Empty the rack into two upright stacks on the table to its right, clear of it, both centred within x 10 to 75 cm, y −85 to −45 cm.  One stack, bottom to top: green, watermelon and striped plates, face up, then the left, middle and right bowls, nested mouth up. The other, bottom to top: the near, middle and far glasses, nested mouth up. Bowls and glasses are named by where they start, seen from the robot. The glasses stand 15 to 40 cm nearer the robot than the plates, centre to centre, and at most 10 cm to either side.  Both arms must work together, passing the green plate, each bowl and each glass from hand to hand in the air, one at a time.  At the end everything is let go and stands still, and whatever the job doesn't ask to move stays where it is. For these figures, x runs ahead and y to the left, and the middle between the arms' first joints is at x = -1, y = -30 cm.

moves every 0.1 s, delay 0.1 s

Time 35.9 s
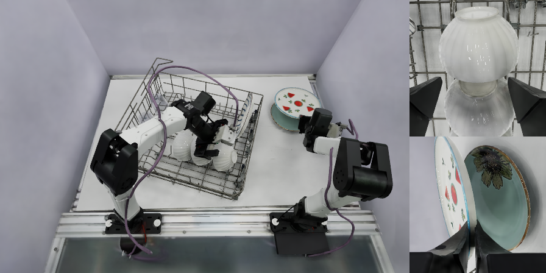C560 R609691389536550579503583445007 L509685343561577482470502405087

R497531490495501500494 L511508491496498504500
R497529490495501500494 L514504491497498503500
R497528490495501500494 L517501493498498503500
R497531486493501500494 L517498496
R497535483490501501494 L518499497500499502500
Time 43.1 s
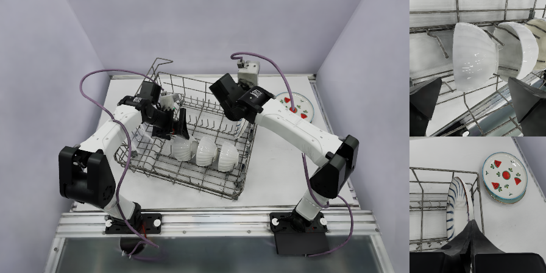C560 R540646375543545578590474466000 L475679353554581522584451476088

R555553502449484490500
R561559501446482494500
R557559501449483504500
R551559504453486512500
R543560513461492521500
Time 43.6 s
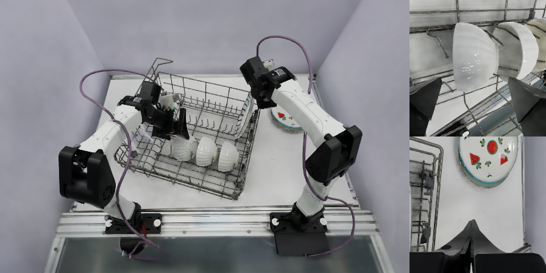C560 R565662379543576549589455491000 L475679353554581522584451476088

R538560521468497528500
R538559523475501532500
R539557524480503534500
R539554520486504532500
R538550519490505529500
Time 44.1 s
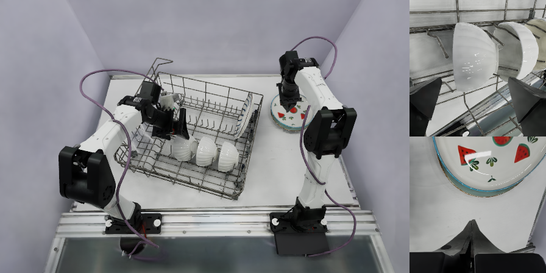C560 R589684391522596518598479493000 L475679353554581522584451476088

R526544513495503522500
R515537512499501516500
R500531506500499511500
R491529506502497508500
R487531499499496506500
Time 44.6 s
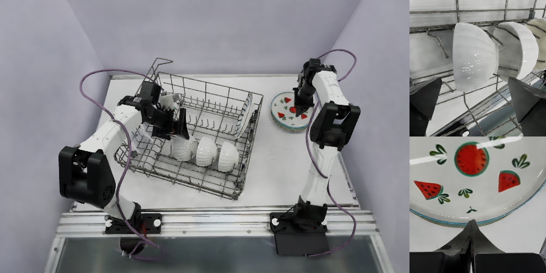C560 R604699396507599511599495484000 L475679353554581522584451476088

R487531493498497506500
R487523491498497506500
R486516489499497506500
R485507488500497506500
R485499488501497505500
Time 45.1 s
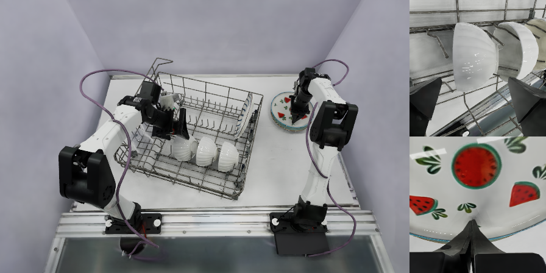C560 R603709393506600508599496484000 L475679353554581522584451476088

R484499485500497505500
R484499483499497506500
R483499480497497506500
R483499478496497506500
R482499477496497506500
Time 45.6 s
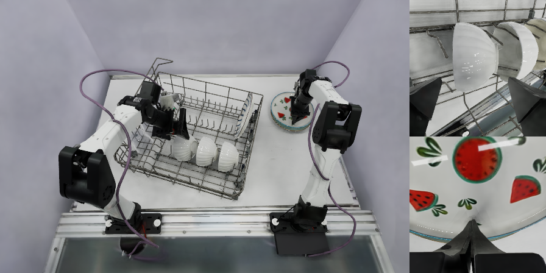C560 R603708392506599512599496484000 L475679353554581522584451476088

R482499476496497506500
R482499476495497506500
R483499477495497506500
R484500480495497506500
R484500481495497506500
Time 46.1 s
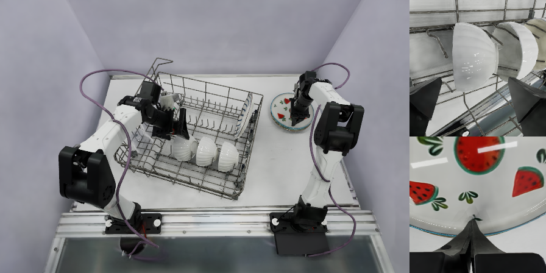C560 R602708389506599512599496485000 L475679353554581522584451476088

R485500483495497506500
R485500483495497506500
R485500483495497506500
R485500483495498506500
R486500485495498505500
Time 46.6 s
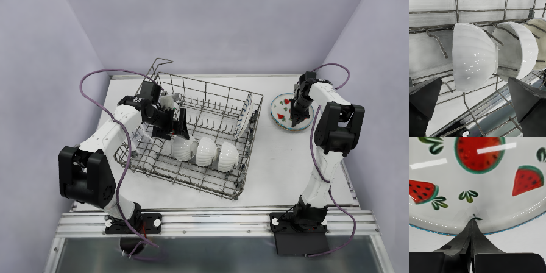C560 R601708388506599512599496485000 L475679353554581522584451476088

R489501488496498505500
R493501492497499503500
R495501493497499503500
R496501494497500502500
R497501495
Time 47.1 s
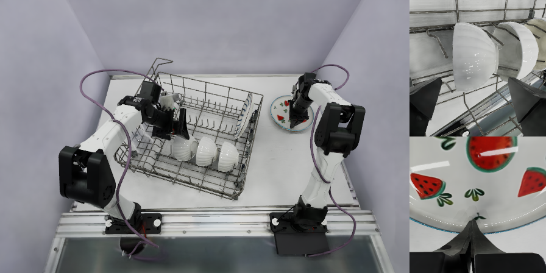C560 R599707386503599510599499486000 L475679353554581522584451476088

R498502496
R499502496
R500502497
R500502498
R500502498
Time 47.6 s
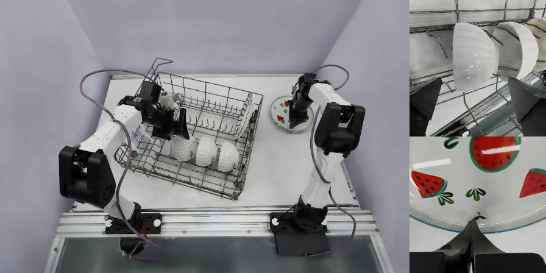C560 R598707385501600509599500487000 L475679353554581522584451476088

R501502498
R501502499
hold
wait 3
R501502500
R501501501
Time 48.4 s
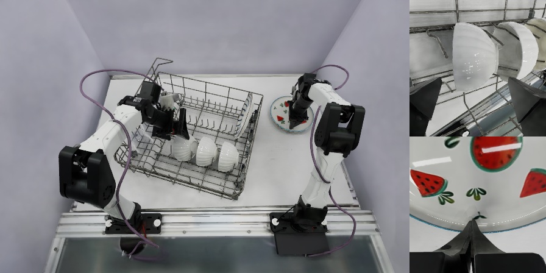C560 R598707384501600508599500487000 L475679353554581522584451476088

R502501501
R502502502
R502499500499500500500
R502496498497500500500
R503485499497501499500
R504473500497502498500
R500459504501505494540
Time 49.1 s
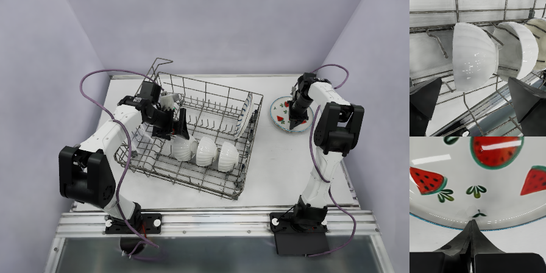C560 R598706383500600503599500487000 L475679353554581522584451476088

R496447512507507488540
R483437517516510480538
R471428518523512474507
R460417514531513472500
R456407512538514472500
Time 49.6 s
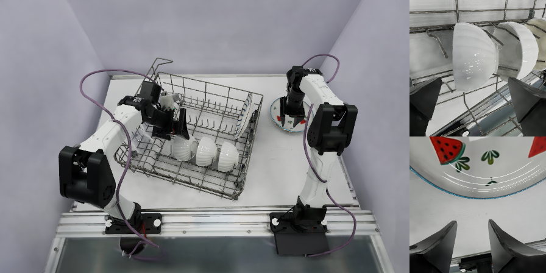C560 R588695380515599499597485483044 L475679353554581522584451476088

R458405506544516475500
R461409499546517479500
R465412496549516483500
R466411494551514487500
R460413500554508490500
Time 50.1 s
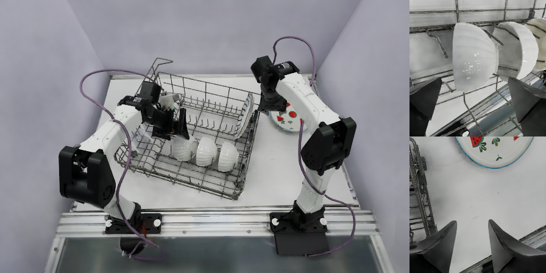C560 R565668376541585533590468470044 L475679353554581522584451476088

R454413505556503491500
R447428512553498493500
R443441518550495495500
R457464522540496500500
R471479523533498504500
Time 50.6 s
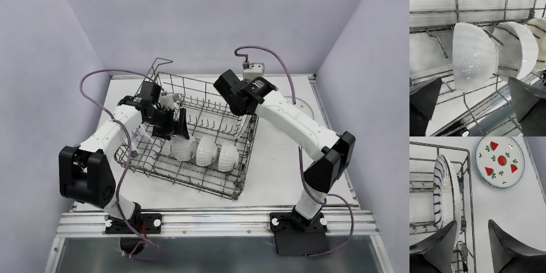C560 R542652371545556570589469468044 L475679353554581522584451476088

R492490525525501507500
R505494526521503510500
R511494526519503510500
R515494526518504510500
R515491522516504509500
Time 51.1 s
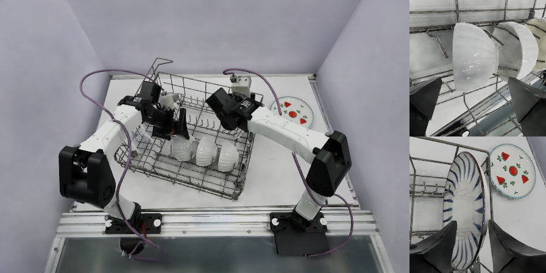C560 R539664374543548576590467470044 L475679353554581522584451476088

R513489518514504508500
R507480515514504509500
R503474514514503509500
R501469513515503510500
R501469513514503510500
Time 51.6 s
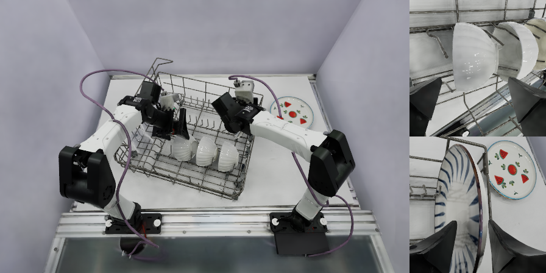C560 R543670376545547576589466468044 L475679353554581522584451476088

R501470512514503509500
R502470512514503509500
R501472511513502509500
R500478510511502507500
R498488509508502504500
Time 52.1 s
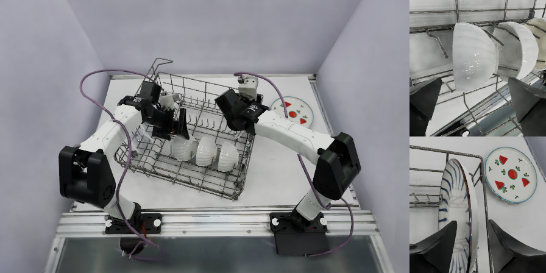C560 R544664377543544579590473465044 L475679353554581522584451476088

R497497507505501502500
R497502505
R498504503
R499504501
R499504500
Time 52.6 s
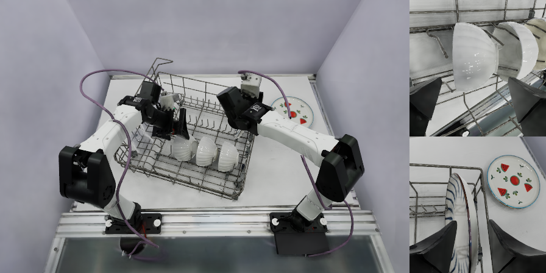C560 R543661379543540581590479463044 L475679353554581522584451476088

R499505500
R500505500
R500505499
R500504499
R500502499
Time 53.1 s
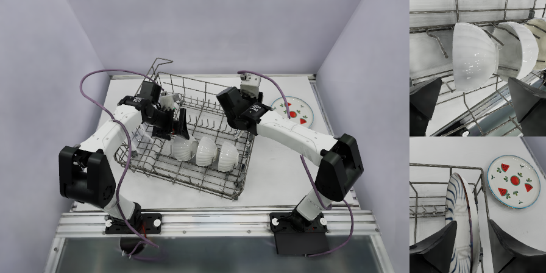C560 R543662379543540581590479463044 L475679353554581522584451476088

hold
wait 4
R500501498499500499490
R500502498499500498490
R500501499499500498485
R500501500500500499492
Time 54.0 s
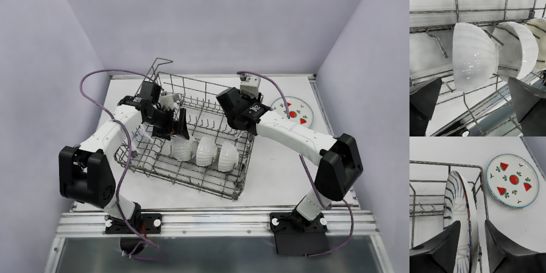C560 R544662379543541580590477463034 L475679353554581522584451477088

R501500501500500500468
R501499501501500500472
R501499501501500500482
R502501500499500499491
R504501499498501498491
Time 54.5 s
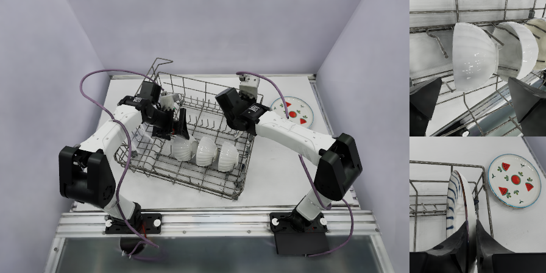C560 R543662379543541581590478463010 L475679353554581522584451477088

R506502498498501497491
R505500496497501493491
R504497495496502489491
R500494496494502484491
R497490497493502480491
R496487498493502477491
R496485498493502477491
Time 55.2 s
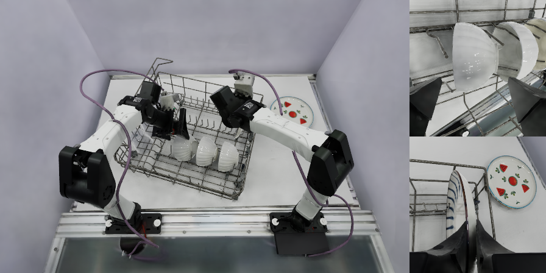C560 R540662380546540579588470464010 L475679353554581522584451477088

R496484498494501478491
R496482497495501479491
R500480496497501482491
R502478495497501485491
R507471493498501487491
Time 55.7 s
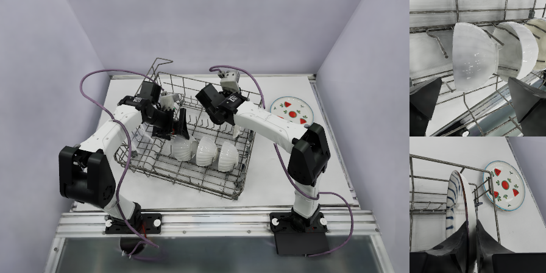C560 R535662382551538577583456466010 L475679353554581522584451477088

R509465491497501488491
R511453490498501489491
R512441490498500490491
R505434495504500501491
R500431498508500510491
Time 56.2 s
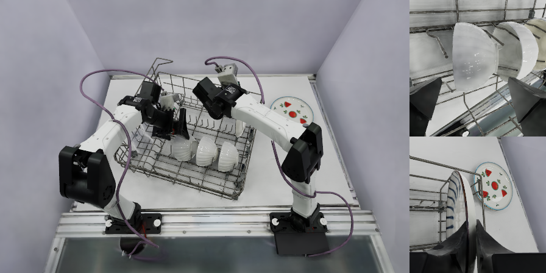C560 R535653381554539575580448470010 L475679353554581522584451477088

R496438501513501524491
R492447503516501536491
R493456504518501546491
R496451503521501553491
R514445506527508558491
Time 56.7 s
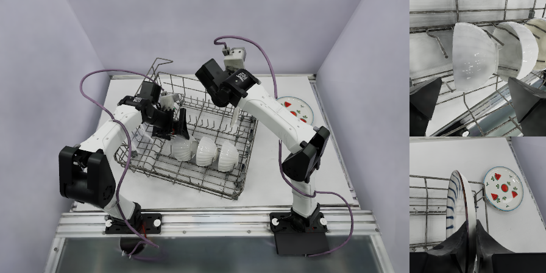C560 R532641382544545578589470466010 L475679353554581522584451477088

R527442509531513560491
R547454513534521559491
R559466517535526557491
R566478517536527554491
R566480517538527551491
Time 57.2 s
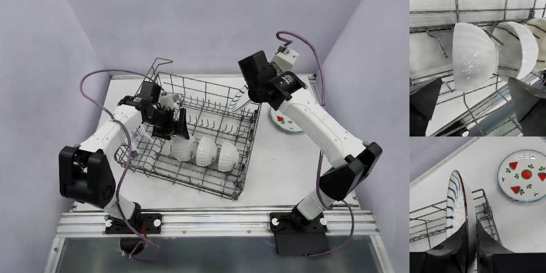C560 R553638383540549577580523444010 L475679353554581522584451477088

R562481520540524545491
R558480524542520540491
R558485528541517532491
R558489531540515526491
R558488527540513521491
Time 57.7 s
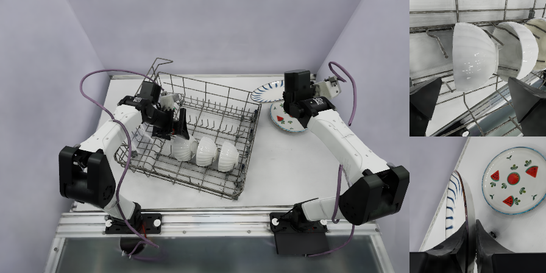C560 R585651385551547572542559431010 L475679353554581522584451477088

R559488521539512517491
R552490516539510513491
R544486517540508510491
R525490524540504507491
R512499532537501505491
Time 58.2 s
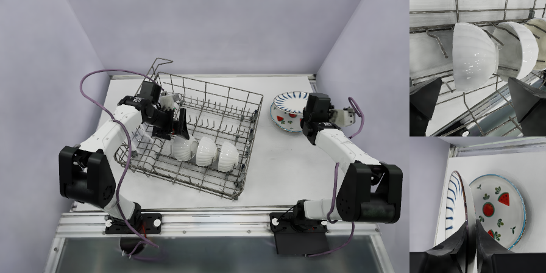C560 R611673382562545564520570431010 L475679353554581522584451477088

R500512535531498504491
R495519533526497504491
R493508528523497504491
R493495525521497504491
R493489517514497503491
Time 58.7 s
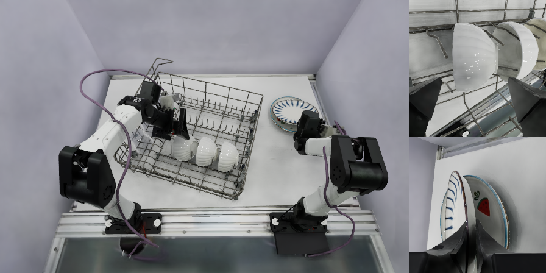C560 R614694385563541566516576437010 L475679353554581522584451477088

R493486515512497502491
R493484514510496502491
R494484514510496502491
R494483513510496502491
R493483513509496502491
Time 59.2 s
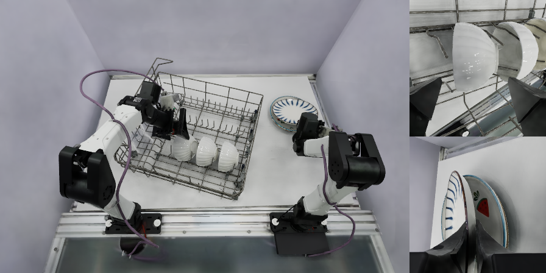C560 R614695385563539567516578439010 L475679353554581522584451477088

R493483513509496502491
R494483512509497502491
R496483512509497501491
R497484511509498501491
R500484508508500500491
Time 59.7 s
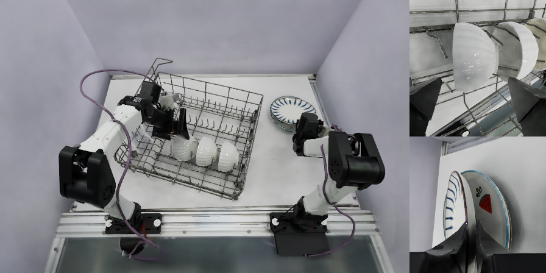C560 R613695387560539570517579441010 L475679353554581522584451477088

R502485506506502499491
R503488504505502499491
R503491502503502500491
R503492501503502500491
R503494501
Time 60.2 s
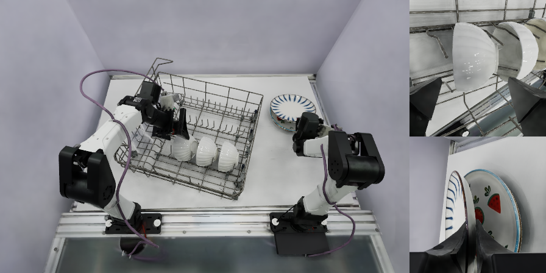C560 R612693388559536572517582445010 L475679353554581522584451477088

R503494501
R502494501
R502495501
R501495501
R500495501
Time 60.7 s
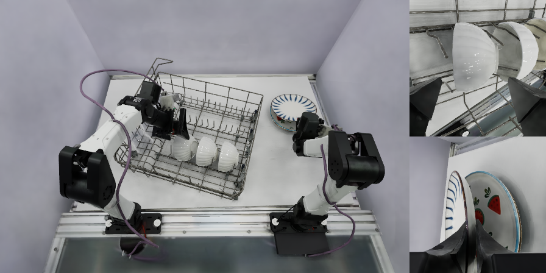C560 R613693388560536572516582445010 L475679353554581522584451477088

R500495501
R500496501
R500496501
R500496501
R500497501
R500498501
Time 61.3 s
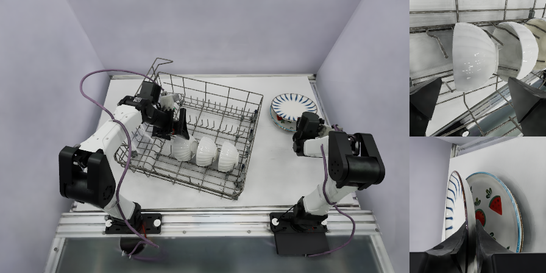C560 R613692388560535572516583446010 L475679353554581522584451477088

hold
hold
R500502500
R500502500
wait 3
R499502500
hold
R501501500505501500491 L502503502501501501500
R503501499511501500491 L505507504502501502500
R503508498509501500491 L507512504503501504500
R502521493503501501491 L509516504503500505500
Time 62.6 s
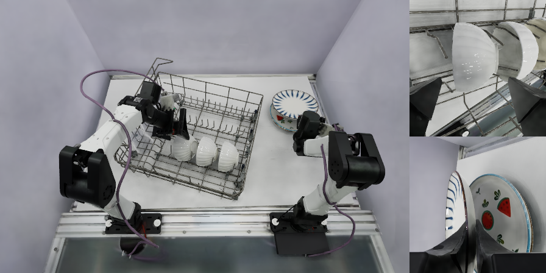C560 R613689390560530574517586452010 L475680353554581522584451476088

R500530490497500501491 L508518503503499506500
R499532489495500501491 L507518503503499506500
R499530489495500501491 L507517504504498505500
R499529489495500501491 L507517505504499504500
R499527488495500501491 L507517504504499503500
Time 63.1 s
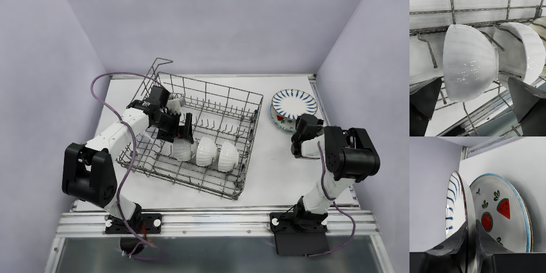C560 R613692390560528575516587454010 L479685352551583521585455474088

R499525488495500501491 L507516505503499502500
R499523488495500501491 L506515504503499502500
R499522489496500501491 L505514503502499502500
R499521489496500501491 L501512503
R499521489495500501491 L497510504
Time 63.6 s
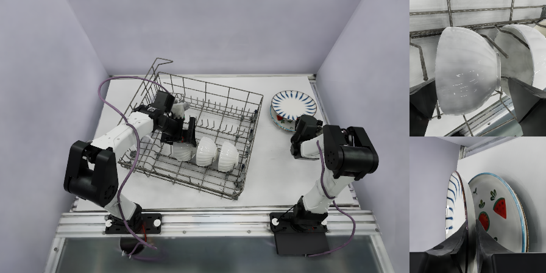C560 R613694390560528575516587454010 L481690351550584521586455474088

R499521488495500501491 L496508505
R499521488495500501491 L496506505
R499519489495500501491 L497505505
R500514493497500501491 L497504505
R500504498 L496504505
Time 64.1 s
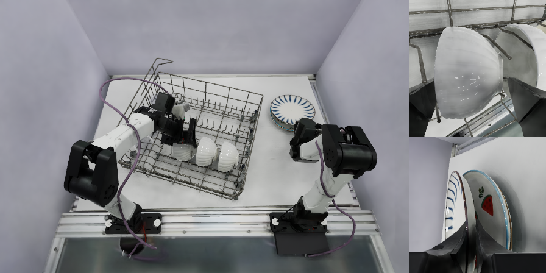C560 R613698388560531573516586451010 L481691350550584521586455474088

L496504505
L497503505
L498502504
L498501503
L499501501
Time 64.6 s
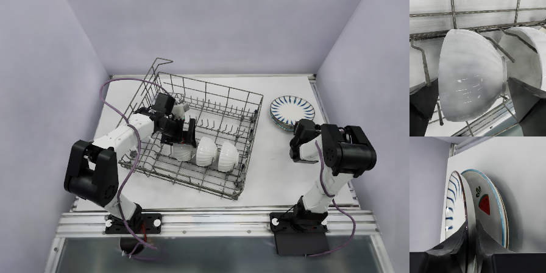C560 R613699387560531573516586451010 L481692351549584523586457474088

hold
hold
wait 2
R501505497494501498514 L500500499499500500494
R502511495488501495509 L500500499499500500494
R502513494482501493520 L502499498499500500460
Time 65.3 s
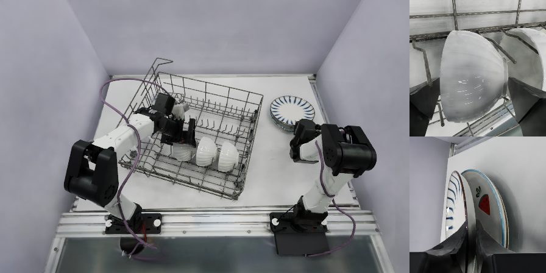C560 R613699387560531573515586451015 L481692352548584523587457474085

R502514493476501490510 L504498498499500500460
R502512494473501488508 L505497497499500500460
R502508493473500487500 L500498499500500503460
R499507492474499487500 L498496498499500502460
R498508491475498488500 L497494497499500500460
